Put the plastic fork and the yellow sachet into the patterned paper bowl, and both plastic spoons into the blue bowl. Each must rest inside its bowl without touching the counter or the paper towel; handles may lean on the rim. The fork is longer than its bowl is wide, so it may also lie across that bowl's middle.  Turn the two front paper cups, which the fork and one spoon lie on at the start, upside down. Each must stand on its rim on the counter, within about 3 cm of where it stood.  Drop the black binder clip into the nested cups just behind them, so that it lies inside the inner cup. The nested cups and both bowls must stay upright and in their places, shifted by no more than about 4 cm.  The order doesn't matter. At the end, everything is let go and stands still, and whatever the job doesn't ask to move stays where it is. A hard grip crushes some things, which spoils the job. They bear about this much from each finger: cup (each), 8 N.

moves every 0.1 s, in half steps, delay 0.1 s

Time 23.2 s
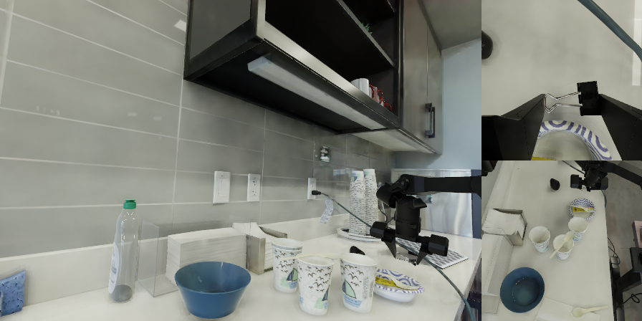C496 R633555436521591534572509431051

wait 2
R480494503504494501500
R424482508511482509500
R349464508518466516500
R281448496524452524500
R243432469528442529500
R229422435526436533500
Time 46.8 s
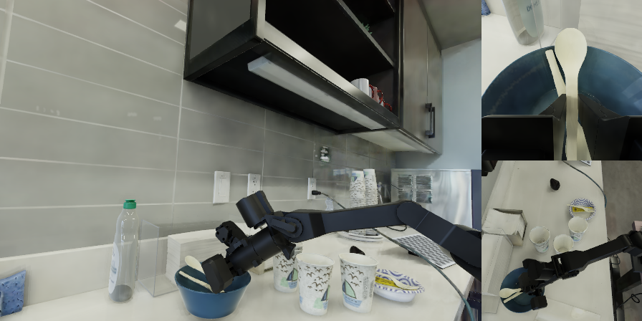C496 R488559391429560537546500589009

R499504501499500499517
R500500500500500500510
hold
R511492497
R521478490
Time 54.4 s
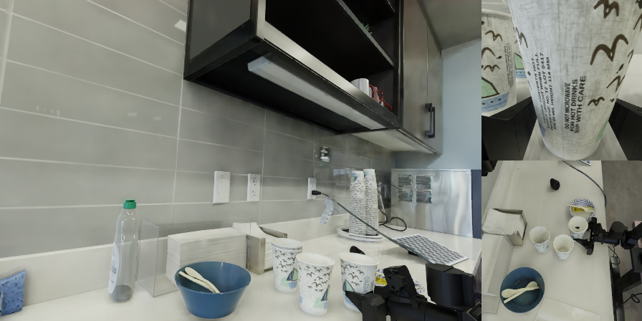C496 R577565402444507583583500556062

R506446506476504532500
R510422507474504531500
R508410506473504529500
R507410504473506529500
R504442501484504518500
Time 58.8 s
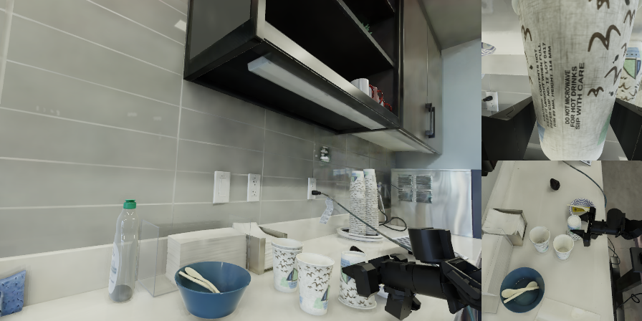C496 R578553408448521583415502447068

R500506497497500500512
hold
hold
hold
hold
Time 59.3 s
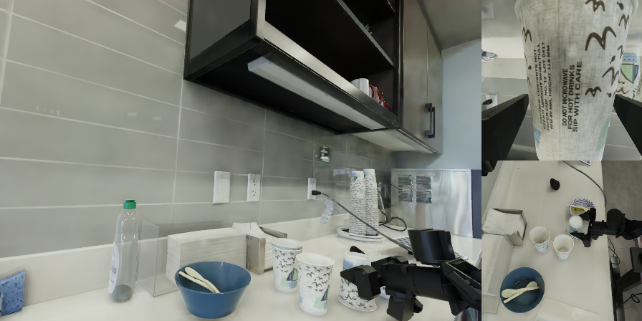C496 R578554408448522583415502447086

hold
R506488492
R513476482
R523454463504494499500
R530436448509488497500
R533430442510484496500
R533430442510484496500
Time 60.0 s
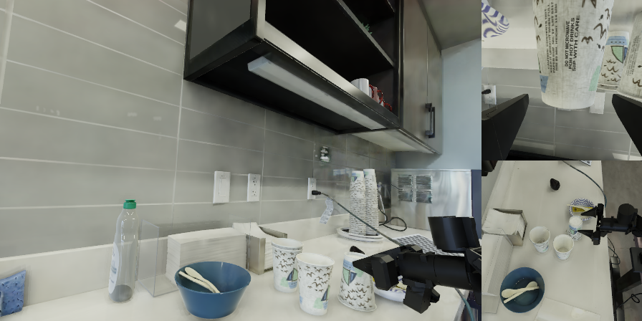C496 R583543400444519581418504443086

R520458466507490499500
R507484487
hold
hold
hold
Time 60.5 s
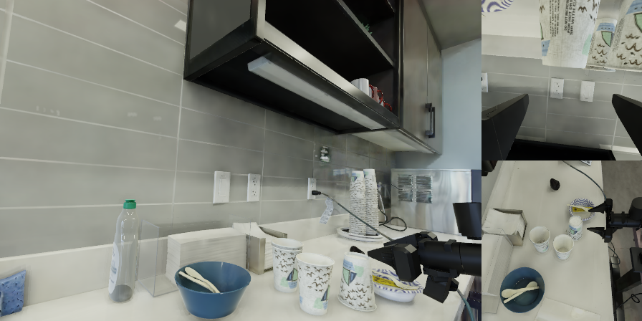C496 R586536394440517578422507438086

hold
R501500501
R499500501501500496500
R496502501504498493500
R494500500509498489500
R494504500511498486500
R493506499513498482500
R492506500514498480500
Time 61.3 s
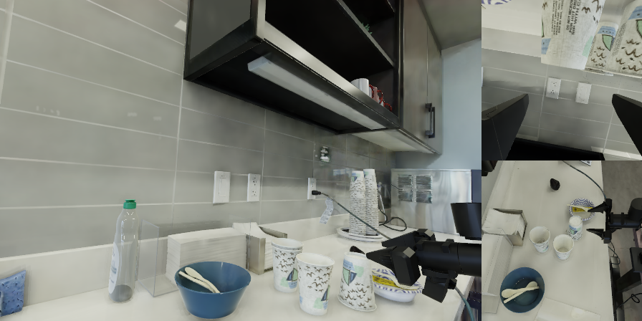C496 R585536394440517578424517437086

R489506500516496476500
R489508500519494473500
R487506498522494471500
R487508498524496468500
R486508497526496466500
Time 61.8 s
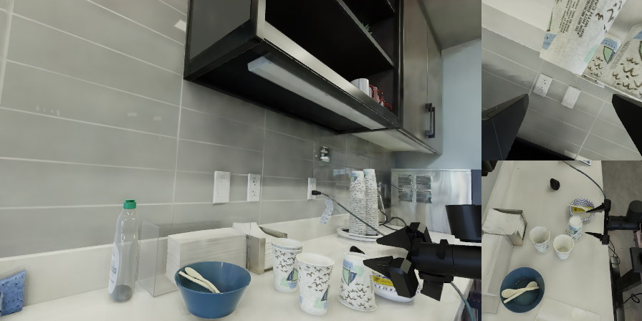C496 R582537394440517578434543439086

R486508497526494464500
R483512497527492462500
R482510496529492461500
R482510496530494459500
R483510494532494458500
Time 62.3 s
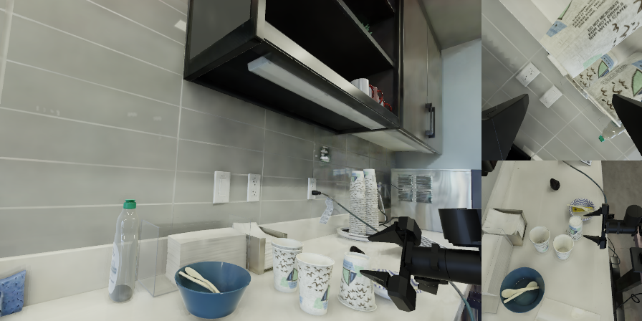C496 R578539392440518578457575450086

R482508493533492457500
R482512493533492454500
R480512494534492455500
R482512493534492455500
R480512491533492454500
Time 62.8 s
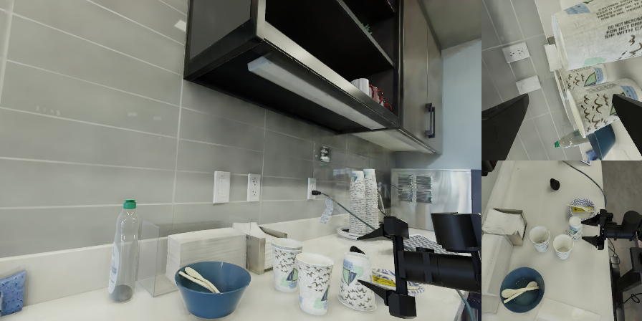C496 R573542391440518578493596473086

R482510493534492452500
R482512490536492454500
R482510490536492454500
R482510490534492455500
R482512490533492454500
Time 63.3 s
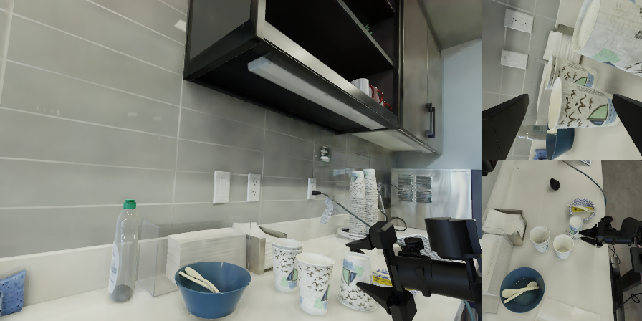C496 R568545388440518578533594504086

R483510488533492457500
R483510488533492457500
R485512490533494457500
R486510489532494458500
R486508489532494461500
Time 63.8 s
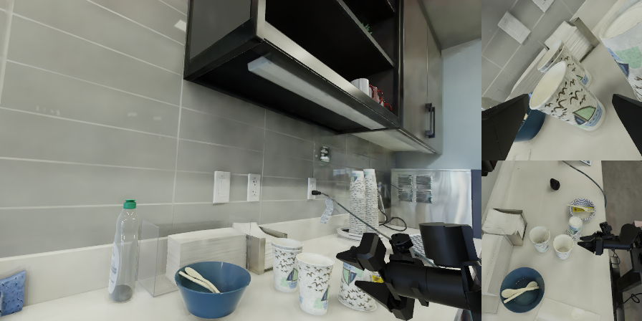C496 R564547385440518578563570532086

R486510489529492461500
R487510490527494462500
R489508489526494466500
R489506489524494468500
R490508490523494469500
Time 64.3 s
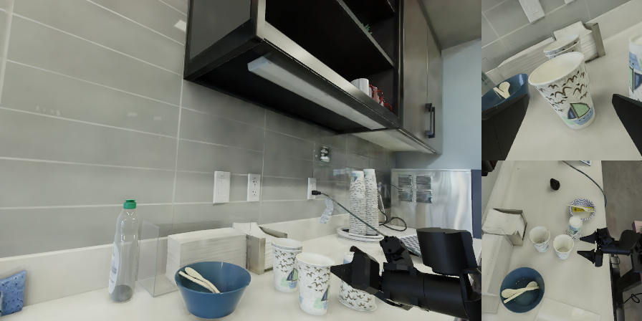C496 R561549382440517578577537551086

R490506490522496471500
R492508491520496475500
R493506493517496478500
R494506494514496480500
R494504494512496483500
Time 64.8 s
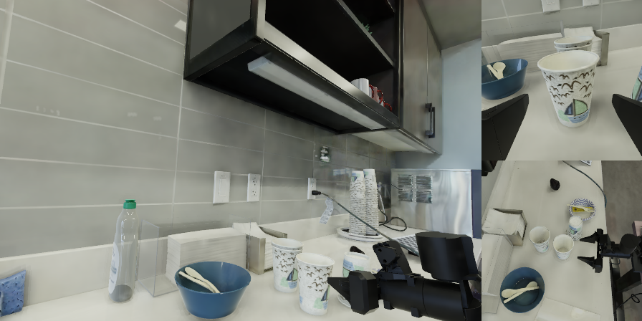C496 R559550380440517578580511559086

R497504497510498487500
R497502497507500490500
R499502499504500493500
R500502500
hold
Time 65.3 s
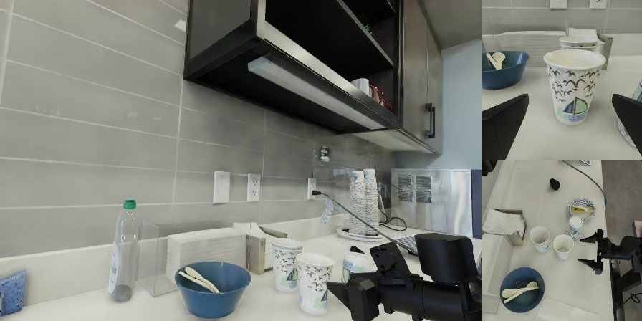C496 R559551379440517579580500560086

hold
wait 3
R494504508
R487510515500502500500
R487510521501504501500
R487510521500504503500
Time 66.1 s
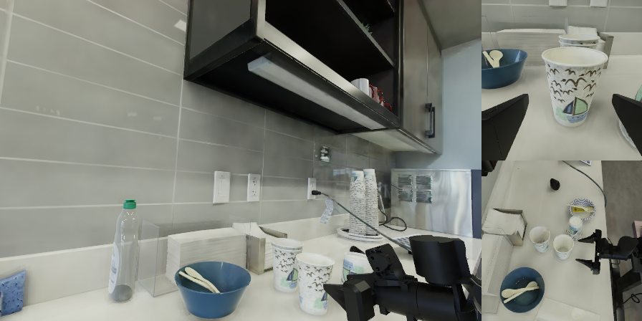C496 R557553381441517579580499560086

R488510522500504500500
R487510521
R487510521500504500500
R487512521
R486510520500504500500
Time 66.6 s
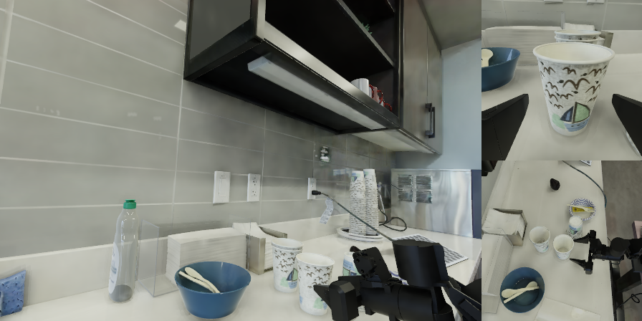C496 R554556387444517581582499557086

R488512522
R487510521501504501500
R487510521500504503500
R484510521500504503500
R487512524
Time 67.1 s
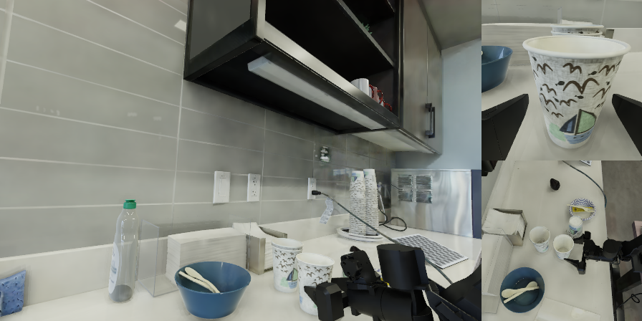C496 R551559392446517583584499555086

R490508518500504500500
R493506515
R493504510
R497504508
R497502503500502500480
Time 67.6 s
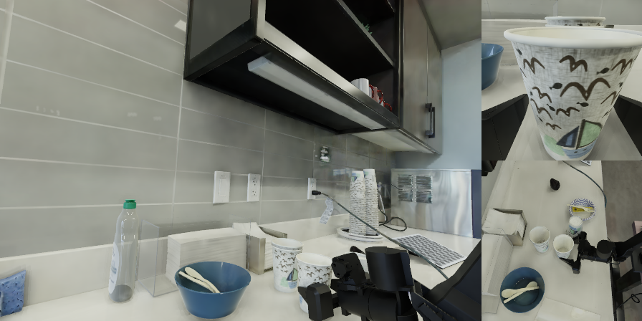C496 R549561396449517584585499552086

R499500501500502500480
R500500500500500500493
hold
hold
hold
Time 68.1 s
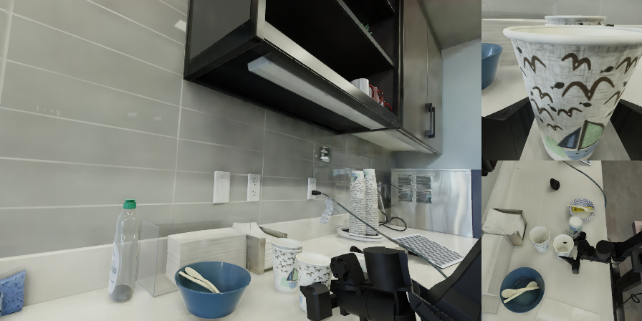C496 R549561396449517584585499552066

hold
R499488499509496486500
R500476497517494472500
R500460489520490466500
R500452486519488468500
R502450487517486466500
R502448490517486466500
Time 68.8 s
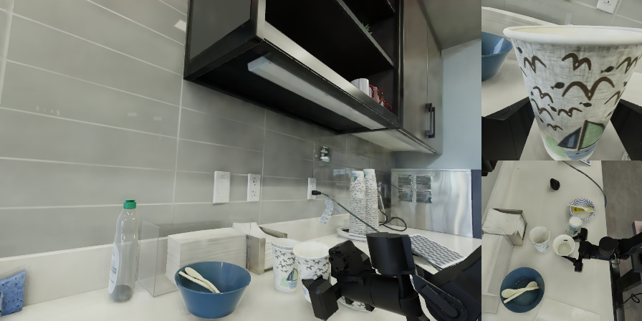C496 R549553394446518582578473557066

R501468496512492480500
R499488499506498494500
hold
hold
hold
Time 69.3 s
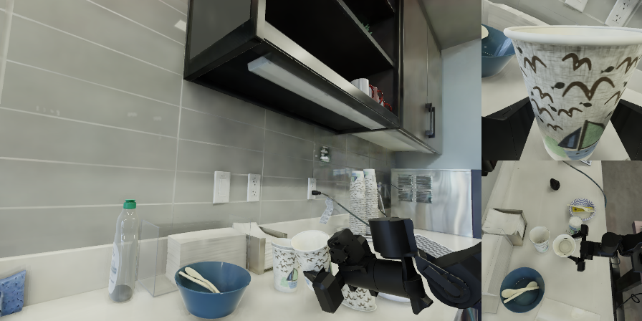C496 R549548393444519580570460559066

hold
R503500500524492465500
R500500500549486430500
R501502501563482410500
R499500499563482410500
R500500500563484410500
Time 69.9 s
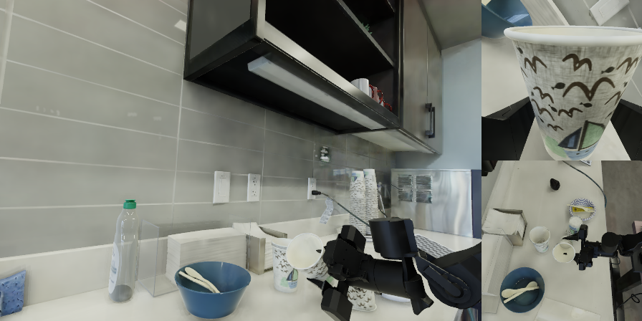C496 R549548394443519580536418545066

R500500500562484412500
R500500500562482412500
R500498500562482412500
R500500500562482412500
R500500500563482413500
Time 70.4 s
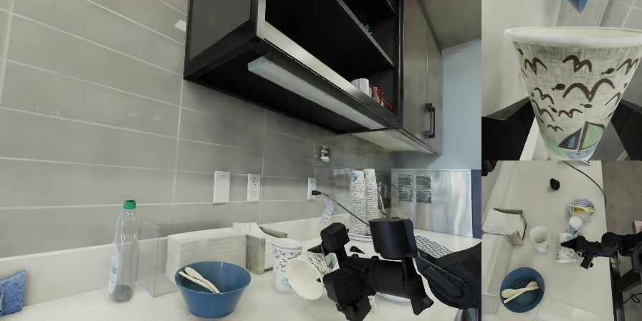C496 R549548394444520580459409494066

R500498500563482413500
R500500500562484412500
R497510503545490434500
R494516506529494455500
R490520510520498466500
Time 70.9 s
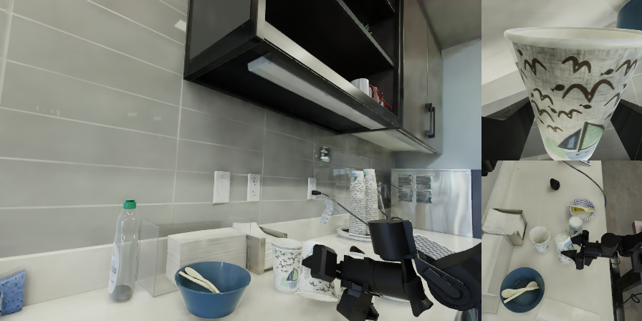C496 R548548394444520580419466452066

R487522513522498465500
R486520514522496465500
R486520514522496465500
R491514508513498479500
R499510504504500493500
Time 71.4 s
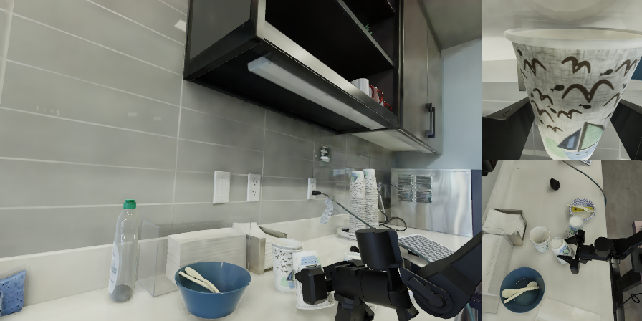C496 R545553397447522582416499446067

R503510494496500499500
R509514489492500494500
R510516485490500493500
R510518485490500493500
R509520486490500493500
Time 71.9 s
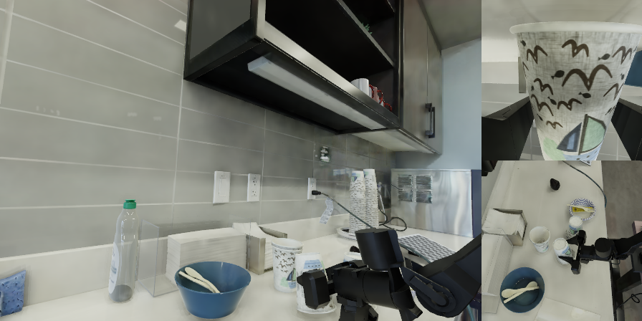C496 R547555395448526581416500446067

R510520487490500493500
R503514497494500497500
R494506508
R490502515
R490502515
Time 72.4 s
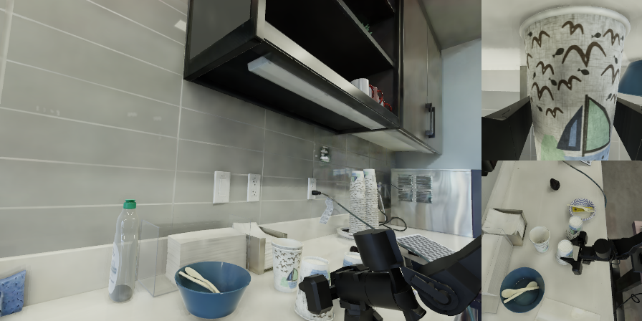C496 R547558394449531580416500446067

R494502511499500499518
R499502504499500499518
R500500500500500500509
hold
hold
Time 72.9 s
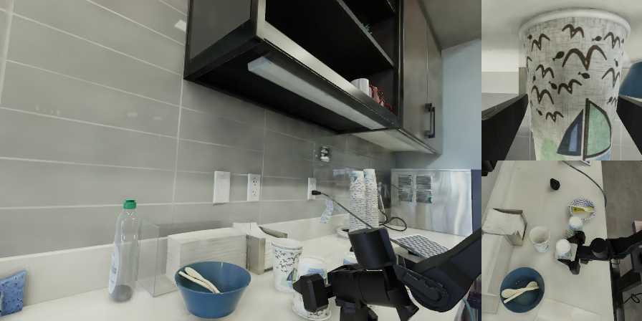C496 R546558396449532580416500446087

hold
R500490500
R500476500
R501454499
R503438497
